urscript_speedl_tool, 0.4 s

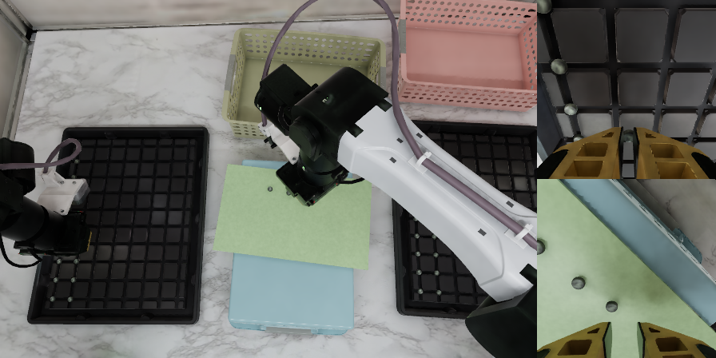R 63 577 178, 1 100 -2, 77 1 63, 18. L -344 650 99, 1 100 -6, 100 -1 -1, 7. Camera 694, -1 95 32, 100 1 0

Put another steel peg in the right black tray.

speedl(in_tool([0.001, -0.001, 0.005, 0.00, 0.01, -0.01]), a=5) # right
rq_move(206) # right
speedl(in_tool([-0.001, -0.001, 0.005, 0.00, 0.00, -0.01]), a=5) # left
rq_move(249) # left
